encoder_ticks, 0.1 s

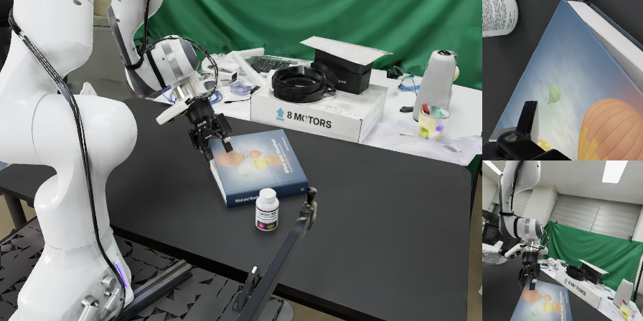R joints 21 29 -10 -120 -32 124 49, 493 -13 101, -21 -57 -80, 18 78 -60, 84. Camera -397 -517 717, 76 38 -52, 44 -90 0
2290,2380,1934,678,1685,3463,2609,84

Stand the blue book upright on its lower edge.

2400,2340,1857,559,1388,3584,2836,70
